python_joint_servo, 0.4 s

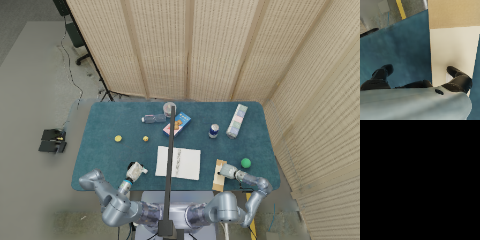R joints -3 -122 -54 76 -108 90 74, 261 -341 25, -8 -28 -96, 31 90 -29, 88, tips -9 82 129, -23 157 130, -26 79 87, -42 74 79, -59 69 77. L joints -36 -94 34 -100 65 103 78, 294 270 82, 45 36 -82, 61 -79 0, 41, tips 3 87 123, 21 125 145, 30 69 105, 44 68 91, 58 62 77. Camera -109 -31 1384, 51 1 -86, 1 -100 0
right.servo_j([-0.048, -2.123, -0.941, 1.326, -1.878, 1.563, 1.284])
right.gripper.move(0.088)
right.move_thumb(-0.009, 0.082, 0.129)
right.move_index(-0.023, 0.157, 0.130)
right.move_middle(-0.026, 0.079, 0.087)
right.move_ring(-0.042, 0.074, 0.079)
right.move_little(-0.059, 0.069, 0.077)
left.servo_j([-0.633, -1.641, 0.600, -1.748, 1.140, 1.802, 1.354])
left.gripper.move(0.041)
left.move_thumb(0.003, 0.087, 0.123)
left.move_index(0.021, 0.125, 0.145)
left.move_middle(0.030, 0.069, 0.105)
left.move_ring(0.044, 0.068, 0.091)
left.move_little(0.058, 0.062, 0.077)

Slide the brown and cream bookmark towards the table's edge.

right.servo_j([-0.281, -2.140, -1.079, 1.474, -1.785, 1.567, 1.264])
right.gripper.move(0.093)
right.move_thumb(-0.009, 0.082, 0.128)
left.servo_j([-0.634, -1.640, 0.600, -1.748, 1.141, 1.801, 1.353])
left.gripper.move(0.047)
